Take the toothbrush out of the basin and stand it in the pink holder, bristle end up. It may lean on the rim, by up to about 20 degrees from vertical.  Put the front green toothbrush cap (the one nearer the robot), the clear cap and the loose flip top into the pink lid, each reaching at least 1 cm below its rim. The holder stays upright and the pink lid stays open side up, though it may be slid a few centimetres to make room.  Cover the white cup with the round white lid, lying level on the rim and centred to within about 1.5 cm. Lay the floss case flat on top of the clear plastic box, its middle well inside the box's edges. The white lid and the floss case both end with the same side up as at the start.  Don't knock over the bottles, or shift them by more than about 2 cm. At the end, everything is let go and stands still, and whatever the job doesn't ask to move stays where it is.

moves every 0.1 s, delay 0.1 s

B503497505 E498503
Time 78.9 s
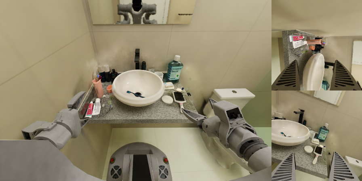C539 R570593338496537593593468517118e536557181 L441594337500536593500407536119e459558174 E500539

B507493509
B510490511
B513487513
B515485513
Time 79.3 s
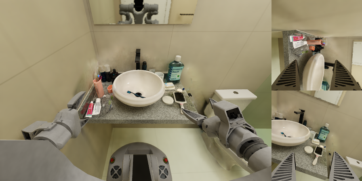C539 R570593340495537593593468518118e538556182 L442594338499536593500407536119e461558174 E500539

B515484514
B516484514
B516483514
B516483514
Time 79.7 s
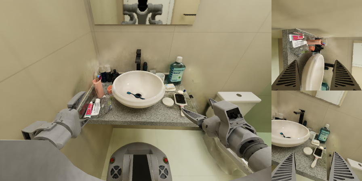C539 R568592336496537593593468517118e534556179 L440593336500536593500407536119e457557172 E500539

B516483513
B515484513
B515484513
B515484513
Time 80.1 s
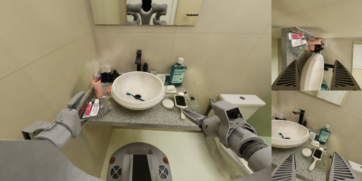C539 R572590342496537593593468517118e538553184 L444591341500536593500407536119e460555178 E500539

B515484514
B516483514
B516483514
B516483513
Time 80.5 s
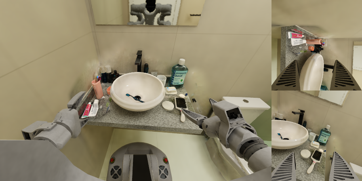C539 R570591340496537593593468517118e536555182 L442592339500536593500407536119e459556175 E500539

B516483513
B515484513
B515484513
B515484514
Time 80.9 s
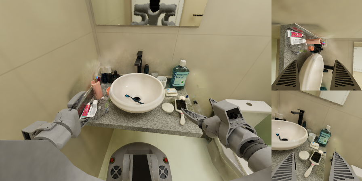C539 R572593342495537593593468517118e538557185 L444594341500536593500407536119e461559178 E500539

B515484513
B516484514
B516483514
B516483514
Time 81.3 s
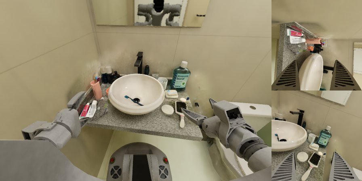C539 R567590343495537593593468517118e535553185 L439591342499536593500407536119e458555178 E500539

B515483513
B515483513
B515483513
B515484514
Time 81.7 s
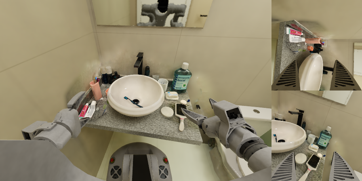C539 R571592339497537593594468515118e534556181 L442593340501536593501407536119e457557176 E500539

B515484514
B515484513
B515484513
B515483513
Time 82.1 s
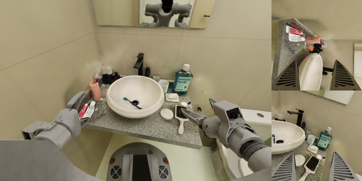C539 R570594342497537593593468516118e535558185 L442595343501536593500407536119e458559179 E500539

B516483514
B516483514
B516483514
B515483513
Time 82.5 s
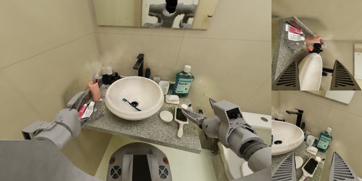C539 R571591340495537593593468517118e537555182 L442592339500536593500407536119e460556175 E500539

B515483513
B515484513
B515484513
B515484514
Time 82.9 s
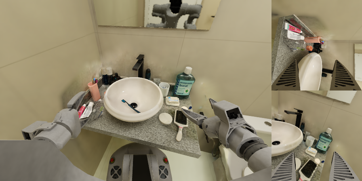C539 R571591346496537593593468517118e537555188 L443592345500536593500407536119e460557182 E500539

B515483514
B515483514
B515483513
B515483513
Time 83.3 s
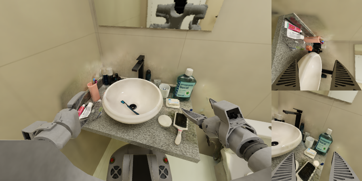C540 R571595337495537593593468517118e538559179 L443596336500536593500407536119e461560172 E500539

B515483513
B515483513
B515483514
B515484514
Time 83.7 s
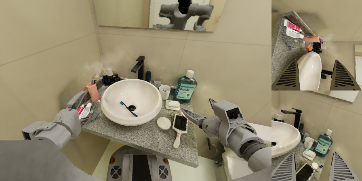C539 R571590341496537593593468516118e536554183 L443591341501536593500407536119e459555177 E500539

B515484514
B511487510
B508490505
B505494502
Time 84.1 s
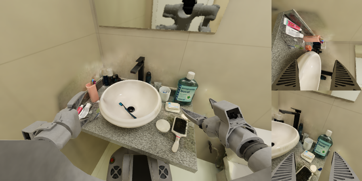C538 R569591340496537593593468517118e535555182 L441592339500536593500407536119e458556175 E500539

hold
hold
hold
hold
L505504513499504500460
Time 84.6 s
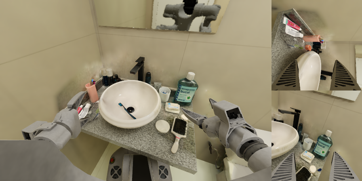C539 R569588337497537593594468516118e534552179 L441589337501536593500407536119e454556175 E500539

L511507525499508501460
L516505534499510501460e449542533
L516506536499511502460e446540539
L513506535499511503463
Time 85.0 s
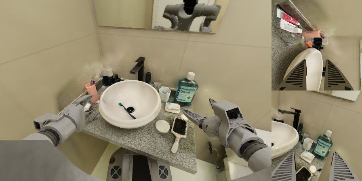C539 R569588337497537593594468516118e534552179 L446593348512539591506408539040e442568185 E500539

L515507534497511503487
L517507534496511503500
L515506534497511503500
L515508532496512505500e456512555
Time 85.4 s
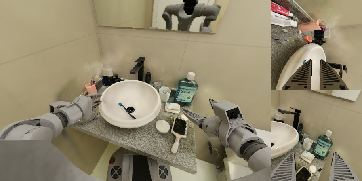C539 R569588337497537593594468516118e534552179 L453598361525545586515411542026e426579204 E500539

L516510531494512506500e450504559
L512507524495509505500
L510508522494509506500
L515513521491511507500e454483560
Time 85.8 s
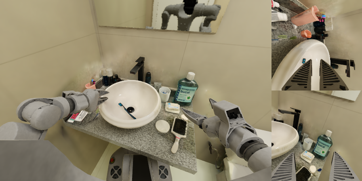C539 R569588337497537593594468516118e534552179 L459603370533555577528416547026e409578226 E500539

L515511520490511509500e433455568
L507513517489510512500
L502513512489509513500
L500509510490507513500e463424568
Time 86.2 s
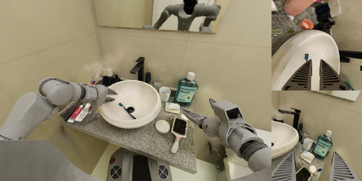C539 R569588337497537593594468516118e534552179 L469610373539570560546429554026e391561251 E500539

L499506508490506514500e476421567
L494500511491505515500
L494493516493505514500
L497491517493505512500
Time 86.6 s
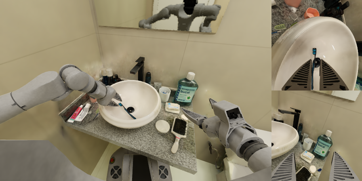C539 R569588337497537593594468516118e534552179 L473620369531586541563449559026e385537276 E500539

L495486519496503509500e509448544
L495485519497503509500e512450541
L498483520498502508500
L503481521499502505500
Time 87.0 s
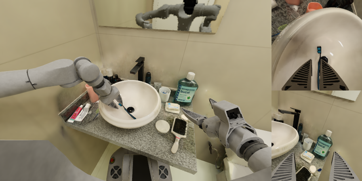C539 R569588337497537593594468516118e534552179 L473622369523593530571464560026e389521292 E500539

L504486515499502504500
L503493507499502503500
L503495505499501502500
L502500501497501503500
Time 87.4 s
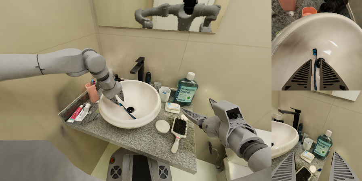C539 R569588337497537593594468516118e534552179 L475620372520594527574468559026e394513300 E500539

L502501501497502504500
L503498504498502503500
L502498502498502502500
Le507491506
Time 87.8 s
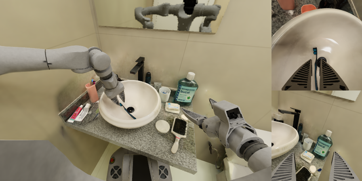C539 R569588337497537593594468516118e534552179 L476621372516596523577473558026e398509304 E500539

Le504494503
L500497503
hold
hold
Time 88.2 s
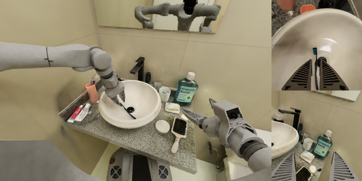C539 R569588337497537593594468516118e534552179 L476620372516596522578474557026e400507306 E500539

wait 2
L502510503498499503500
L504518505496499505500
L504513503497500504500
L503510505499500502500
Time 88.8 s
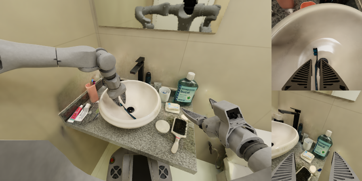C539 R569588337497537593594468516118e534552179 L477625373512597519578479559026e404507309 E500539

L501512504499499502500
L501513501498500502500
L501511501
L500508499e508497506
